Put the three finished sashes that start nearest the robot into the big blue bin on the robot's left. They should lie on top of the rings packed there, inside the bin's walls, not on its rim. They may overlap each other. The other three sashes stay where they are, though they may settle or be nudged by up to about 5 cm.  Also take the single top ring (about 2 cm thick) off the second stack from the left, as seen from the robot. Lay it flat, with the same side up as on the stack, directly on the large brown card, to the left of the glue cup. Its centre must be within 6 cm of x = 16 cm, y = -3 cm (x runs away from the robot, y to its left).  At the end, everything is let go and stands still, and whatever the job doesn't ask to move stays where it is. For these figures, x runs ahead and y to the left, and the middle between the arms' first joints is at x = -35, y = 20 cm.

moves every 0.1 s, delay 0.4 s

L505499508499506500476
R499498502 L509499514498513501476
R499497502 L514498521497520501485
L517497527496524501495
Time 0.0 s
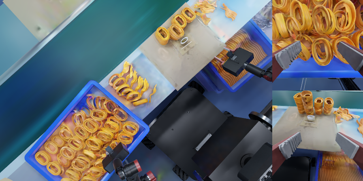C588 R615851315443565551567500574070e714828243 L464846180477596519569502572070e502833134

L518496530496525501500
L520497531495526501500
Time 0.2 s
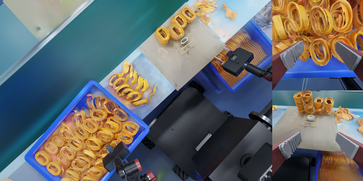C588 R615851315444565551567500574070e714828243 L465846182478596520573503568056e502832135

L520497530495527501500
L519496531496527501500
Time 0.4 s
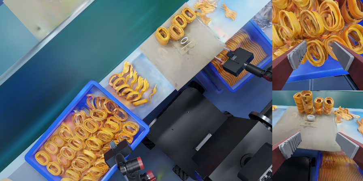C588 R615851315444565551567500574070e714828243 L469845188481596520584505555049e500831137

L519496531496526501500
L520497531496526501500
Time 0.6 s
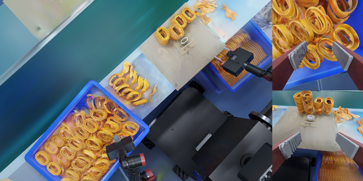C588 R615851315444565551567500574070e714828243 L473844195485597520593507537047e498829141

L519496531496526501500
L519497531496526501500
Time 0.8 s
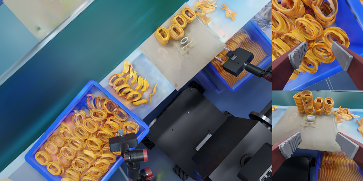C588 R615851315443565551567500574070e714828243 L478844202488597520598509516047e496826145

L518498530496526501500
L518501529496526501500
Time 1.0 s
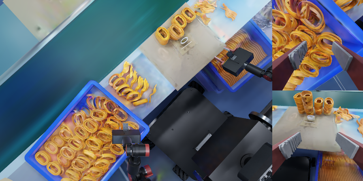C588 R615851315443565551567500574070e714828243 L482843209491598518599510496047e495822150

L517506527496526501500
L516510526496526501500
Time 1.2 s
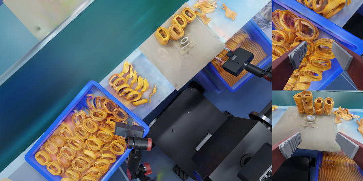C588 R615851315443565551567500574070e714828243 L487842216494598517596510476047e493819155

L514516524495526501500
L514520522496526500500
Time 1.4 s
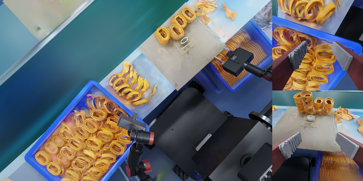C588 R615851315443565551567500574070e714828243 L491842223496599514589510456047e493815160

L512525519496525500500
L510528518496525501500
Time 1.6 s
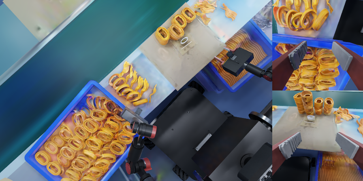C588 R615851315443565551567500574070e714828243 L495843229498599512578509438047e493811164

L508524513496520501500
L507518510497515500500
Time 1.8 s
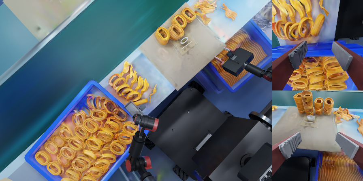C588 R615851315443565551567500574070e714828243 L498847234500600508564507423047e493808168

L504510505499508500500
L500503501e505505500
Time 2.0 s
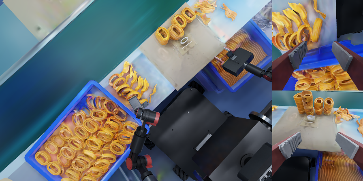C588 R615851315443565551567500574070e714828243 L501852238500600505547505412047e494806170

L499502500e504505499
L499502499
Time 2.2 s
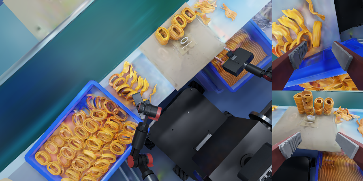C588 R615851315443565551567500574070e714828243 L503857241500600502534502406047e496804173

L499502499
hold
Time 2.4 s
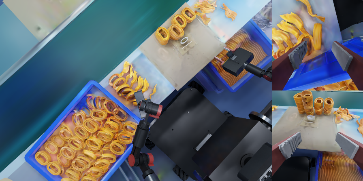C588 R615851315443565551567500574070e714828243 L503858242500600502530502405047e497804174

hold
hold
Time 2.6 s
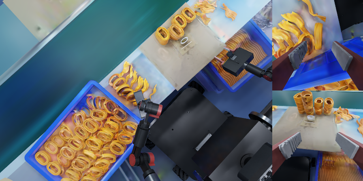C588 R615851315443565551567500574070e714828243 L503858243500600502530502405047e497804174

hold
hold
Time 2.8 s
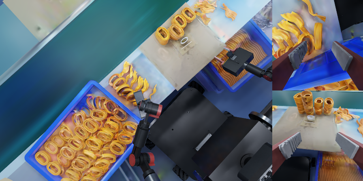C588 R615851315443565551567500574070e714828243 L503858242500600502530502405047e497805174

L501511502501500497500
L503522503502501494500
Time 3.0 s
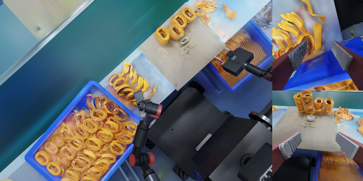C588 R615851315443565551567500574070e714828243 L503858242500600502530502405047e497805174

L503525502501501495500
L502524502500500496500
L502518501
L501513500e509509499
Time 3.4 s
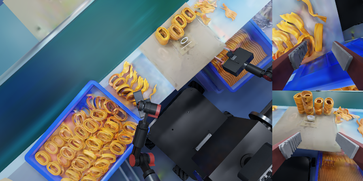C588 R615851315443565551567500574070e714828243 L504861243503600503530502405047e498806173

L501510501e509509499
L502509501
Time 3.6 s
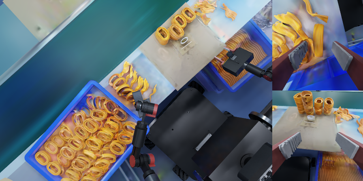C588 R615851315443565551567500574070e714828243 L504865243506600504529502404047e498807172

L501509500
L501508500
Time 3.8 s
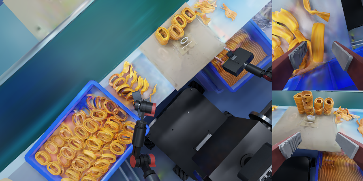C588 R615851315443565551567500574070e714828243 L504870244508600504530501405047e499809172

L501505500
hold
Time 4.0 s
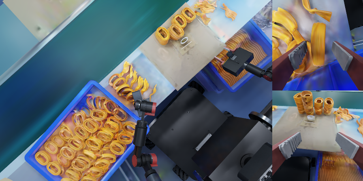C588 R615851315443565551567500574070e714828243 L504872244508600504530501404047e501810172

hold
hold
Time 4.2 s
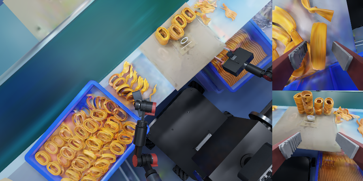C588 R615851315443565551567500574070e714828243 L505874244508600504529501404047e501811172

hold
L500500500501500500460
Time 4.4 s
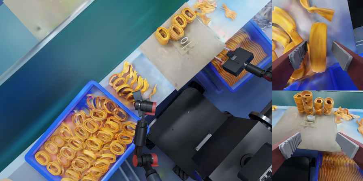C588 R615851315443565551567500574070e714828243 L505875244508600504529501404047e501811172

L500500500501500500460
L500500500500500500464
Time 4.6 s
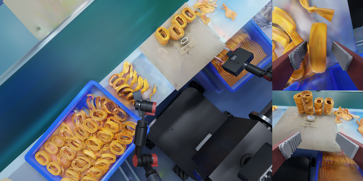C588 R615851315443565551567500574070e714828243 L505875244508600504529501404047e501811172

L499499501500500500476
L500500500500500500484
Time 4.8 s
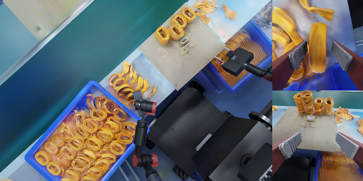C588 R615851315443565551567500574070e714828243 L505875244508600504529501404042e501812171

L500500500500500500484
L500500500500500500485
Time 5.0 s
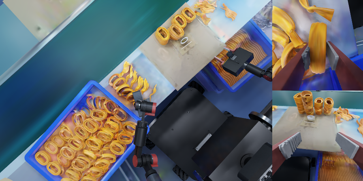C588 R615851315443565551567500574070e714828243 L505875244508600504529502404024e501812171

L503485500
L506471500
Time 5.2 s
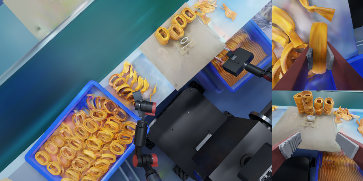C588 R615851315443565551567500574070e714828243 L505875244508600504529501404017e501812171

L506462501
L506456501
L503448501
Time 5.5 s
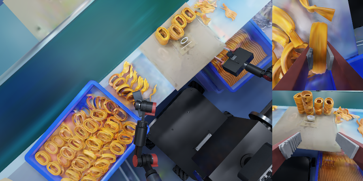C588 R615851315443565551567500574070e714828243 L505874244508600504529501404016e501811171

L501443501
L501452502
